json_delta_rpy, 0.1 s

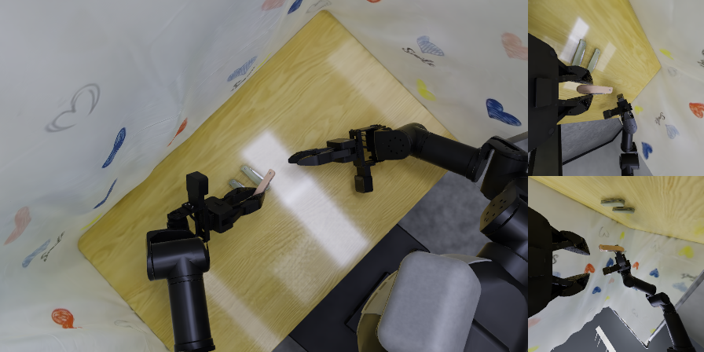R 414 -126 173, 51 78 35, -45 -10 89, 45. L 437 -3 140, -27 -78 -57, -81 -14 58, 25. Camera 359 62 1412, 7 -9 -99, -76 -65 0

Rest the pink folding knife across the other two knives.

{"right": {"position": {"x": 8.4, "y": -6.8, "z": 0.3}, "rotation": {"roll": 0.2, "pitch": 0.2, "yaw": -1.8}, "grip": 0.50}, "left": {"position": {"x": 4.8, "y": 1.2, "z": -9.3}, "rotation": {"roll": 0.6, "pitch": -3.7, "yaw": -1.0}, "grip": 0.04}}
